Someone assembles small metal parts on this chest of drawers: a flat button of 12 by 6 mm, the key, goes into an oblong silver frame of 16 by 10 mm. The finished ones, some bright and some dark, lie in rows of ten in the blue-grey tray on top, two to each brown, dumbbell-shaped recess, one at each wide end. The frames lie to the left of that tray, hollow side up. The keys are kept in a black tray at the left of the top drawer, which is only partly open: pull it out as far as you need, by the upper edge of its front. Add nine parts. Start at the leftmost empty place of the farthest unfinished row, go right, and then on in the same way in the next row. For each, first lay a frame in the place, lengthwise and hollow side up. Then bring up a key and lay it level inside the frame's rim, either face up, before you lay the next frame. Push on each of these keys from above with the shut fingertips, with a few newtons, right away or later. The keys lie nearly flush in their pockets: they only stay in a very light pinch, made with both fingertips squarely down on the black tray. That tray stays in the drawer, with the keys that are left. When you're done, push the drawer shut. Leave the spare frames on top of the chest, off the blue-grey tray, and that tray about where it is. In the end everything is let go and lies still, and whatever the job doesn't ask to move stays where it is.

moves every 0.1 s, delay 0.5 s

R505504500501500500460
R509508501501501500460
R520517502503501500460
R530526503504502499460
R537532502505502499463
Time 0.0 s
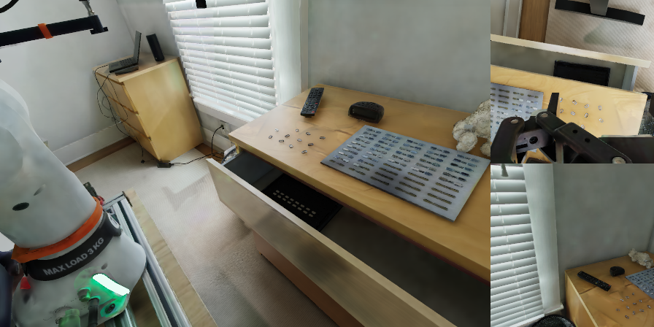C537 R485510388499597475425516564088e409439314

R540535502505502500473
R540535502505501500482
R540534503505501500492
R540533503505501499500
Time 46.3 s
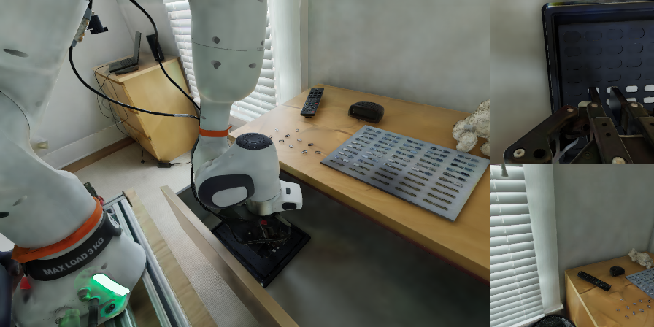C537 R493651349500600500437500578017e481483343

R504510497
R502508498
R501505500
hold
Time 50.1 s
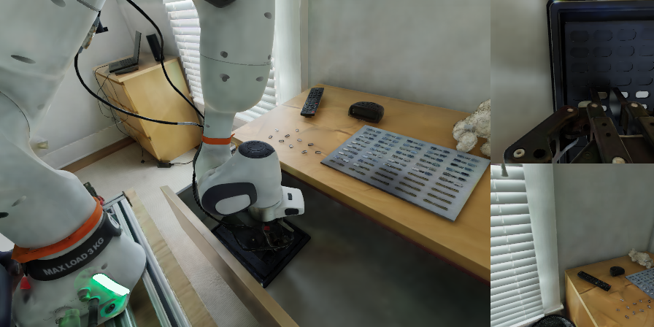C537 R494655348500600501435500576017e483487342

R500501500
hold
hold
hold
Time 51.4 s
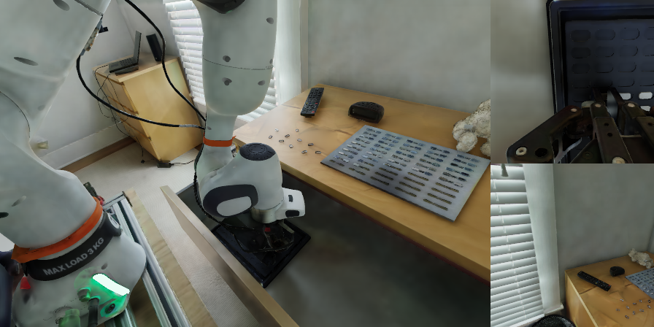C537 R495656348501600501435500576012e483488342

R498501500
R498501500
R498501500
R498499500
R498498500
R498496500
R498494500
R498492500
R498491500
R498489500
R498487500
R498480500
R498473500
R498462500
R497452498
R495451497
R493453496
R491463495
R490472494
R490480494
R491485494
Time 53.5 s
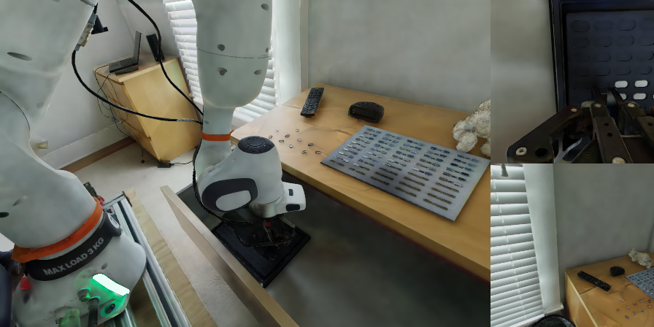C537 R496651349503600501435501576012e481484342

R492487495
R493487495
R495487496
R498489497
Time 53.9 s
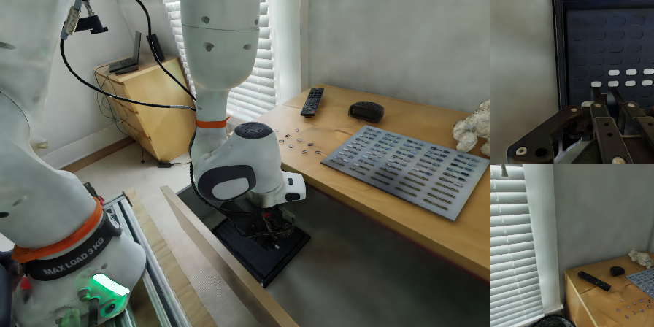C537 R496644350503600502435501576012e477476341

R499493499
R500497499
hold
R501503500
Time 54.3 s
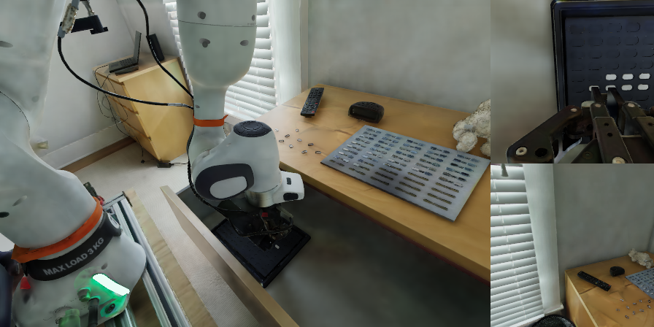C537 R494643349501600501435500576012e476475340

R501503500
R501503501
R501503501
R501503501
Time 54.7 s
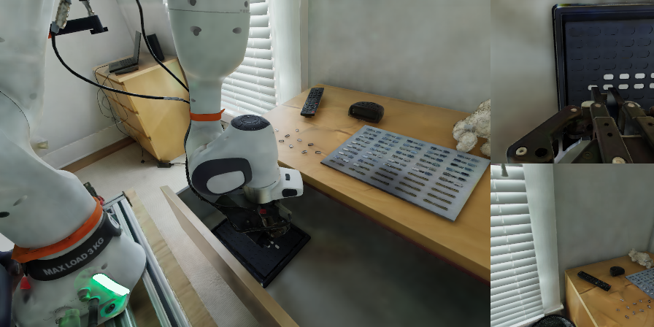C537 R494640348501600501435500576012e474472340

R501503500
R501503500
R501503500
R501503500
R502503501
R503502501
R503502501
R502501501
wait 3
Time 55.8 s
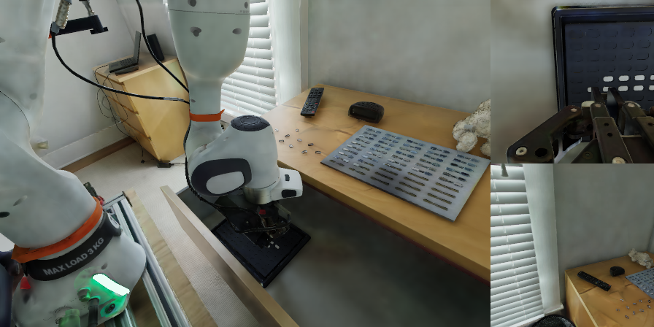C537 R494640348501600501435500576012e474472340

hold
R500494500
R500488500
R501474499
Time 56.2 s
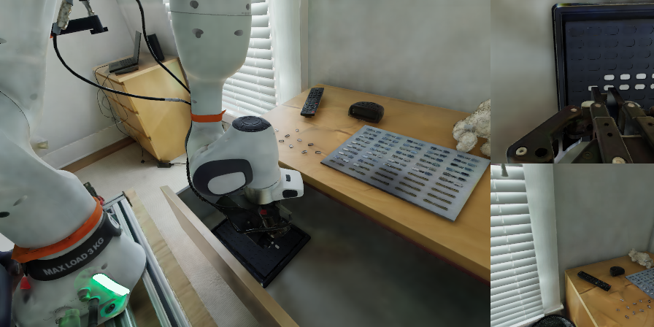C537 R494641348501600501436500576012e474471340

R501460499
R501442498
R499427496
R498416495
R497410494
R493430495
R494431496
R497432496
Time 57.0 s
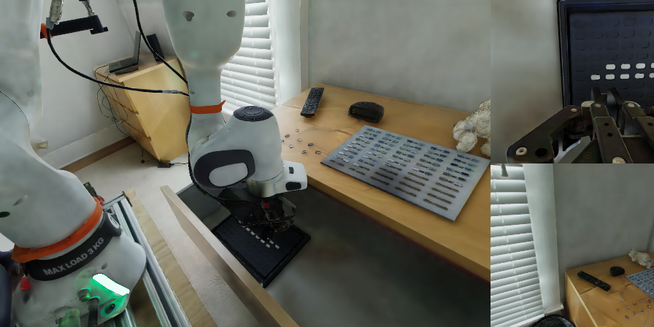C537 R497634349502600501436501577012e469466338

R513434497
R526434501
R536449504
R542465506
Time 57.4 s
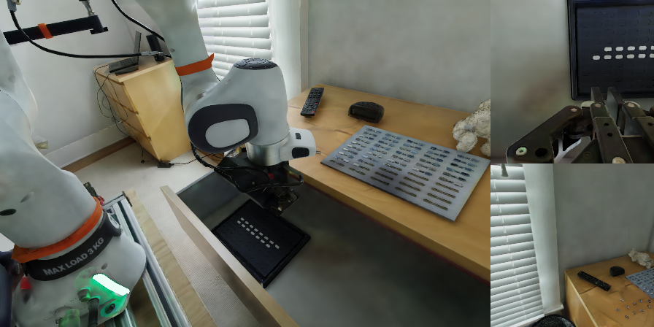C537 R501611349502600501436501576012e449449331

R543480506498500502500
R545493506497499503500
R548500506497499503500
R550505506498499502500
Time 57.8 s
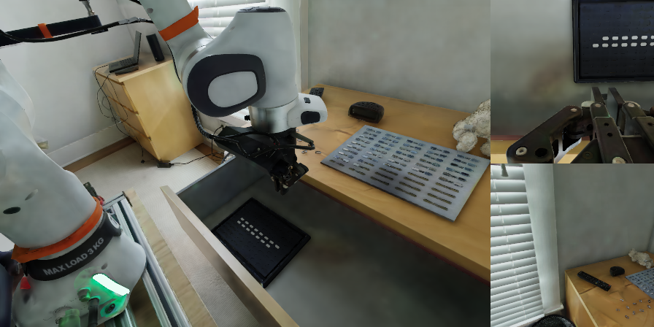C537 R508594350502600502435500576012e438443324

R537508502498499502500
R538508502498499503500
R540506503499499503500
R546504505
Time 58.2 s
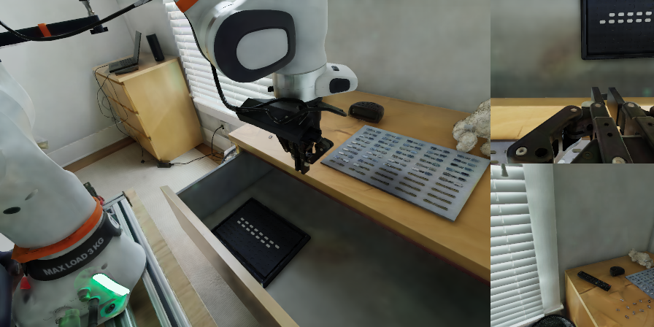C537 R521587353502600502436500577012e438443324

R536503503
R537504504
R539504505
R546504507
